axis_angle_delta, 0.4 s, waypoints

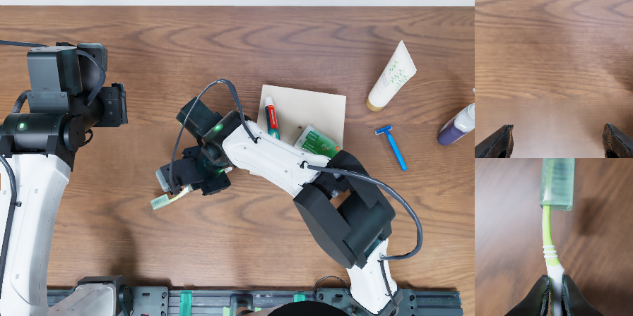R 243 111 59, -22 44 -87, 88 47 1, 10. L 358 251 253, 64 -1 -77, 0 -100 1, 61. Camera 19 13 895, 33 0 -94, 1 -100 0

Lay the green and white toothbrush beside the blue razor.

right position: -4.1 -3.9 13.0; rotation: 0.04 -0.01 -1.00 14.7; gripper: 0.4
left position: 0.0 0.0 0.0; gripper: 6.0
